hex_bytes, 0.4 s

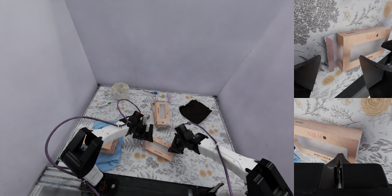R 169 757 241, -29 92 26, 85 37 -38, 0. L 22 759 308, 57 81 15, 80 -50 -34, 84. Camera 805, 2 75 66, 100 -3 0

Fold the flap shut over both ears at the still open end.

800800800800800800FFF82081C7DA7CD82C83618A
